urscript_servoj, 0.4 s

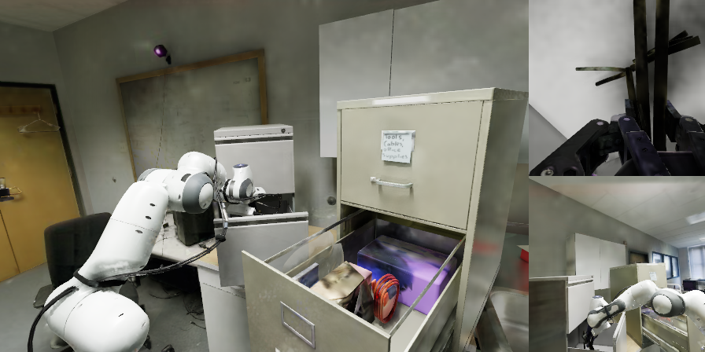R joints 4 38 10 -82 -8 134 10, 770 159 201, 25 6 -97, -11 99 3, 31. Camera -172 -552 744, 81 54 -23, 54 -84 -6
servoj([0.0706, 0.6669, 0.1680, -1.4261, -0.1480, 2.3397, 0.1761])
rq_move(165)

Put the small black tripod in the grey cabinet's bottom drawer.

servoj([0.0535, 0.7655, 0.1953, -1.3503, -0.1282, 2.3399, 0.1087])
rq_move(255)
